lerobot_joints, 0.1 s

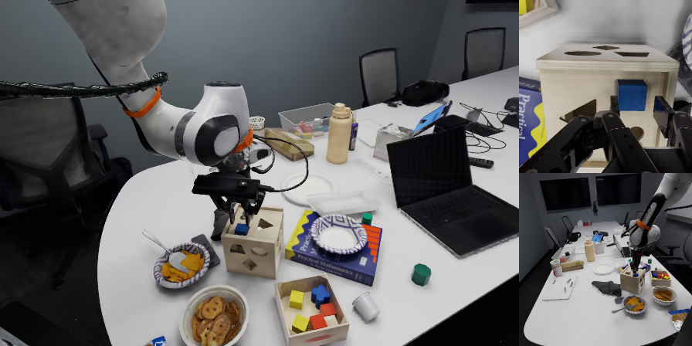R joints -27 18 13 -138 -9 156 -18, 485 -107 167, 0 0 -100, -20 98 0, 38. Camera 26 -395 644, 76 37 -53, 41 -91 -5
{"j1.pos": -26.8, "j2.pos": 17.8, "j3.pos": 13.2, "j4.pos": -137.8, "j5.pos": -9.4, "j6.pos": 155.8, "j7.pos": -18.5, "grip.pos": 43}

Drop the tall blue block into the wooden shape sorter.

{"j1.pos": -27.0, "j2.pos": 17.0, "j3.pos": 13.5, "j4.pos": -137.9, "j5.pos": -8.9, "j6.pos": 155.2, "j7.pos": -18.8, "grip.pos": 89}
